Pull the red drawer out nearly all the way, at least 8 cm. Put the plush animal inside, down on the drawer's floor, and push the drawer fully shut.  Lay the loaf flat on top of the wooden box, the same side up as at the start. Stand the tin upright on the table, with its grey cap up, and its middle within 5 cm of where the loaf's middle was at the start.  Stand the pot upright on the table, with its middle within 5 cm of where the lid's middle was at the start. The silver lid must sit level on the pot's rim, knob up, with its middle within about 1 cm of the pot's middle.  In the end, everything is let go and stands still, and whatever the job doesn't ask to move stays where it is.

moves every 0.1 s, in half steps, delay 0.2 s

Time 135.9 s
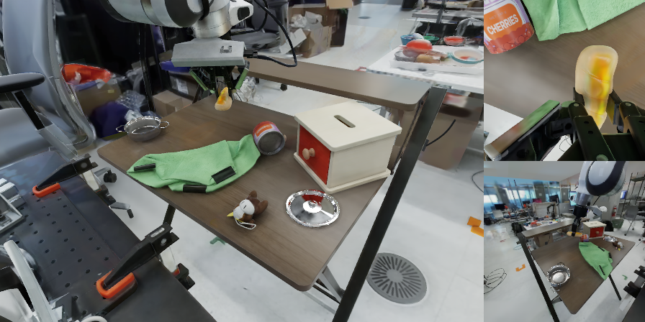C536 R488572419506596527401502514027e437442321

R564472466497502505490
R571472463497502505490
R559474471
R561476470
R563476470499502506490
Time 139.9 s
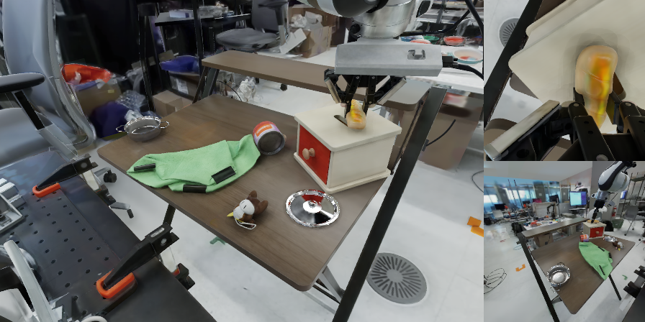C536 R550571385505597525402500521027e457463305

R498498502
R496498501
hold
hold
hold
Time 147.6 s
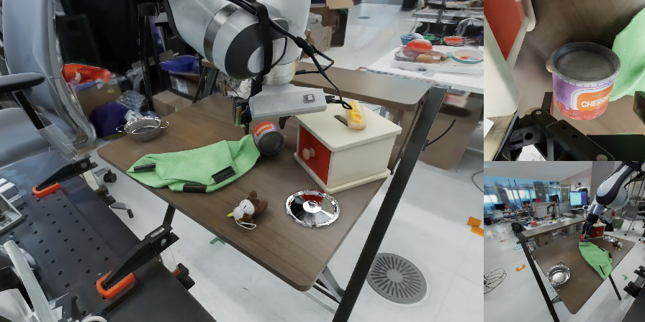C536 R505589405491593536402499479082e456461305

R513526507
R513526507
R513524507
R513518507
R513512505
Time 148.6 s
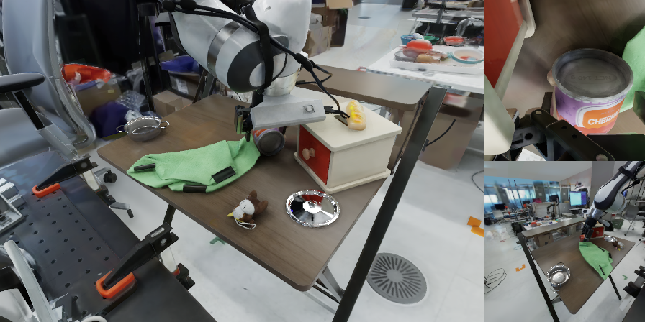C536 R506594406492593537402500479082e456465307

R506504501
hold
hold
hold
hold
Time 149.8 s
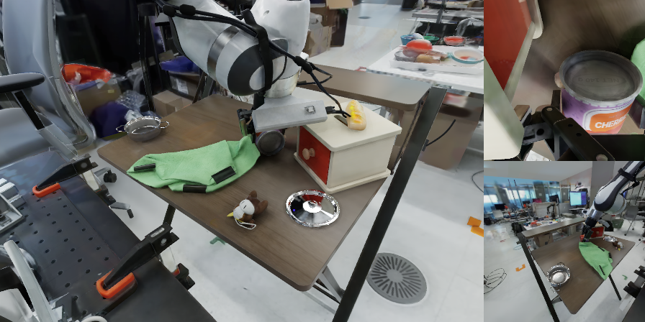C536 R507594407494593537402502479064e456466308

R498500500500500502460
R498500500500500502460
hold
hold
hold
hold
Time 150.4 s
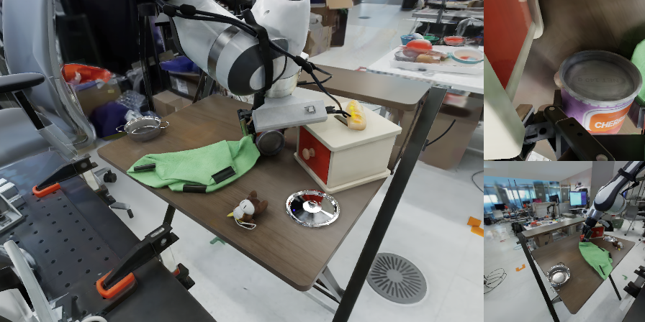C536 R507594407494593537402502479064e456466308

R493482503
R489464504
R484436509
R480408508
R473384503
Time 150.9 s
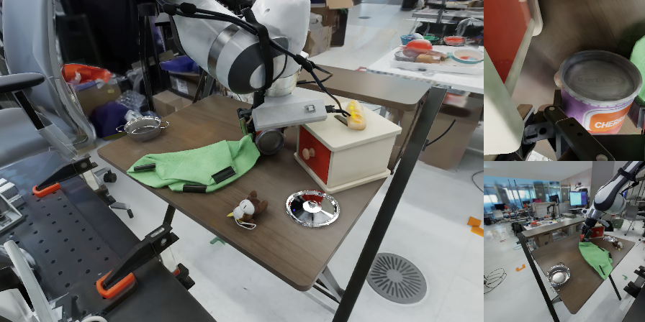C536 R507593408493592538402502478064e456464307

R466372497
R466402487
R469436479496504501490
R475468474496504501490
R479486475497504504490
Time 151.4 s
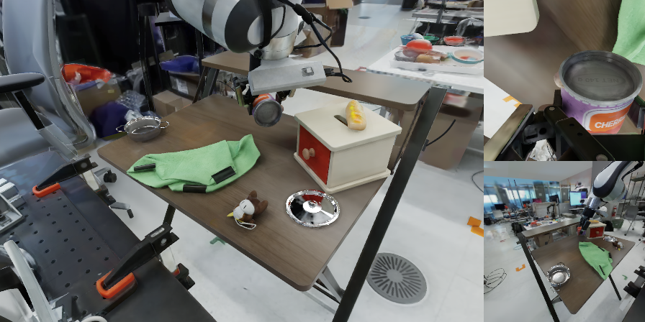C536 R505576412494592538403503477064e454455306

R482490478497506504490
R488488481
R489486485
R492488490
R493492494
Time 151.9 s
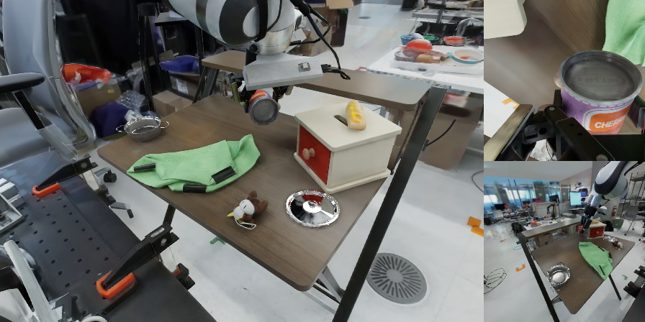C536 R503575410493593537402501479064e453452305

R498498500
R502502502
R504504503
R505504503
R505504503
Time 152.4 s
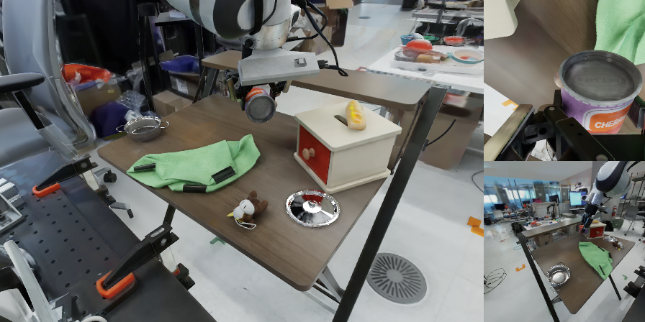C536 R502574409493593536402500480064e452450305

R505504503
R504504503
R503504505
R501504504
R501504504
R488502508496510509490
R477502512490522518490
R464500515486532528490
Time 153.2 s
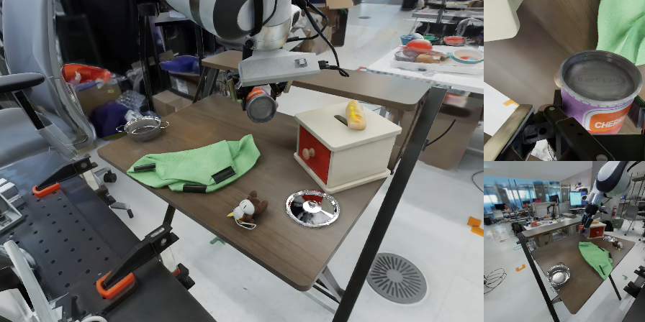C536 R502574409493593537402500481064e451450306

R460498516481534533490
R460494514481536535490
R463490513481538535490
R465490511480538537490
R463492509478538536490
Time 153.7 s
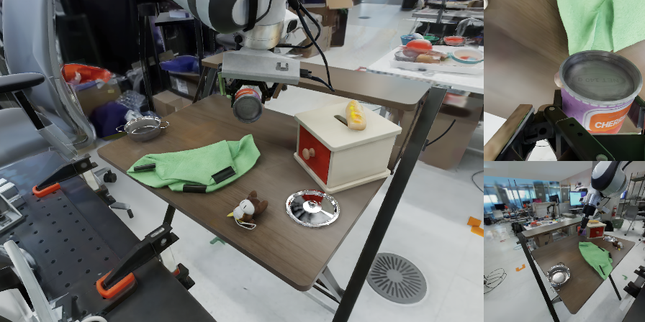C536 R494574412482593532402479506064e450450309

R463492511478538536490
R463494513478538536490
R462496515480538537490
R462498515480538537490
R462502515480538537490
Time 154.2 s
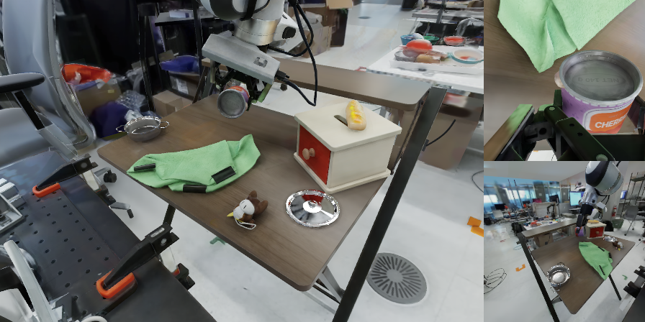C536 R486573414469591527414461533064e448451313

R464502517482538537490
R464504517482538539490
R465504519482538539490
R467506520480538539490
R467506520480538539490
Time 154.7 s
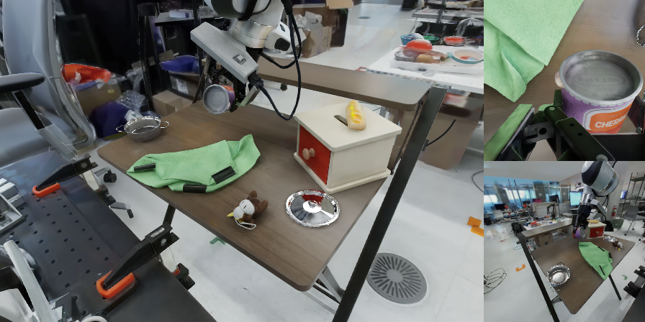C536 R480573416457586528433450555064e448453315

R469508522480538539490
R469508522482538539490
R471510523482538539490
R471510523482538539490
R471512523482538539490
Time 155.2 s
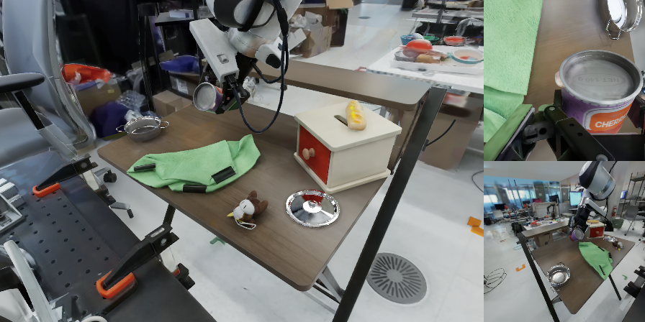C536 R474574419447579531462445574064e449458317

R471512523482538539490
R473512523482536539490
R472512525482536539490
R474512525482536539490
R476514528481538541490
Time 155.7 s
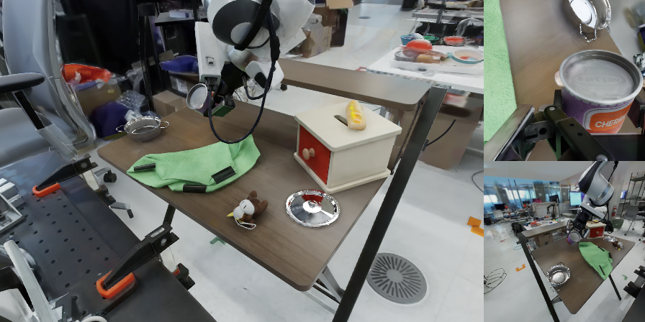C536 R469577423439570538494448585064e451463318

R476514528483538542490
R478516528483538542490
R479516531484538540490
R481516533484538540490
R483516535484538540490
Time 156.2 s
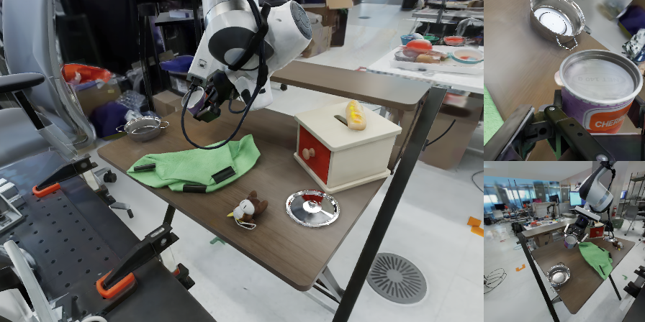C536 R464581427435560547527461588064e451468318

R482518537484540538490
R482518539484540538490
R480516539486540538490
R478518536486540540490
R479520534486542540490
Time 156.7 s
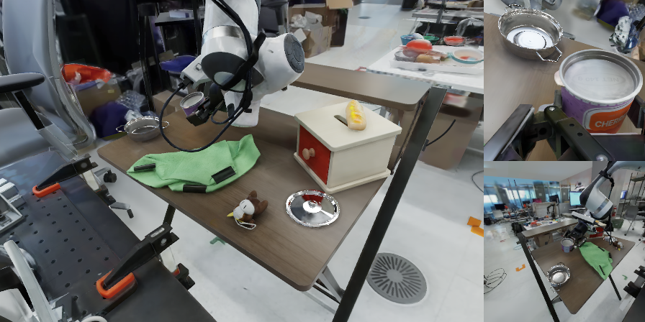C536 R461586431436552557554479581064e452474319

R482524527487532532490
R484526519493522525490
R489522516496514518490
R495516515499512514490
R498512518500510510490
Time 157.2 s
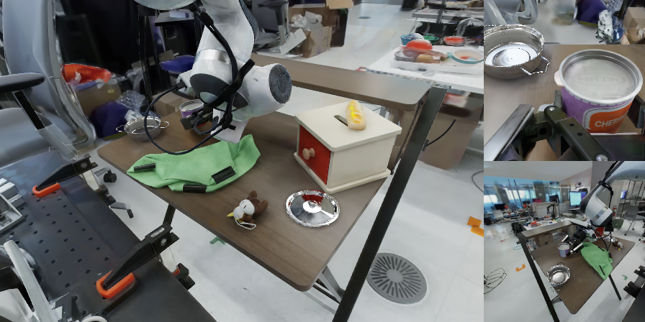C536 R458592434439547564570495571064e452479319

R502508519500508510490
R502508521500508510490
R502508521502508511490
R500508520502508509490
R500504520503506507490
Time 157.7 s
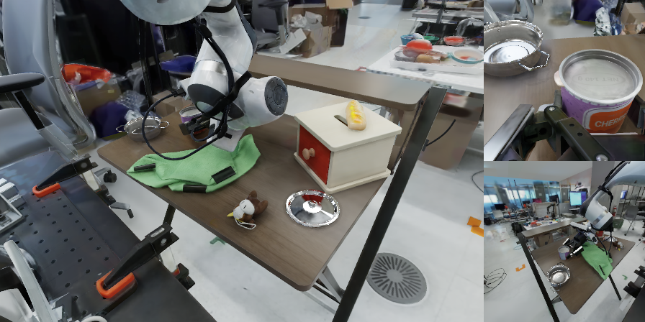C536 R457596434440546565573499568064e452481320

R501502516501504506490
R501502515501504504490
R502502513
R502502513
R500502510
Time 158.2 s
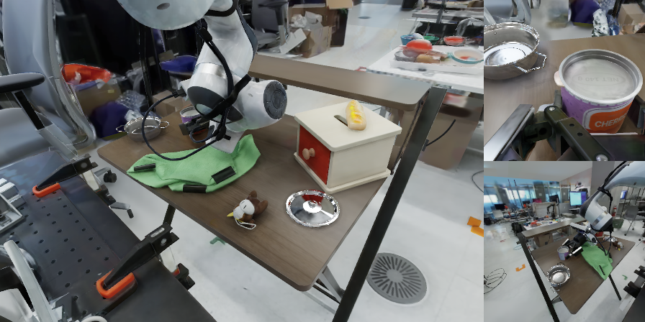C536 R457596436440545567574500567064e452483320

R500502508
R501502504
hold
hold
hold
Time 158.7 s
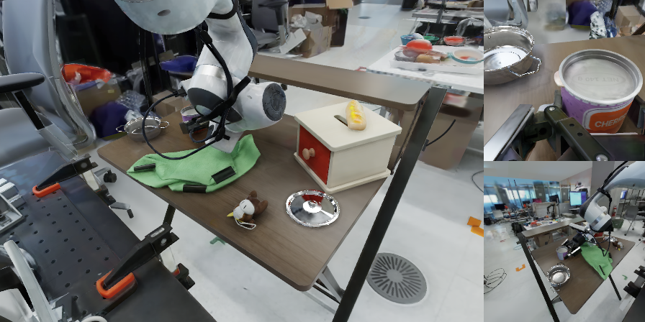C536 R457596437441543568575500566064e452484320

R499502496
R499502496
R499502496
R499502496
R499502496
R499502496
R499502496500498500525
R499502496500498500525
R499502496500498500525
R500498498500498500517
